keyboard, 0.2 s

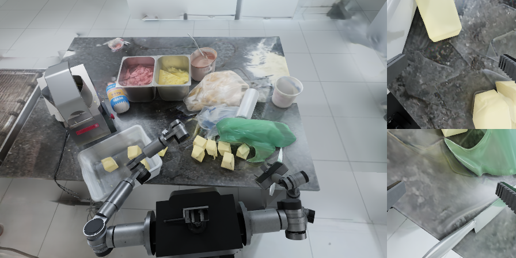R 358 1197 500, -6 83 56, 77 -31 55, 92. L -176 1129 656, -22 95 24, 63 -5 77, 91. Camera 1313, -2 83 55, 100 3 0

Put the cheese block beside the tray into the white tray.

L> a1 f11 w7 q2
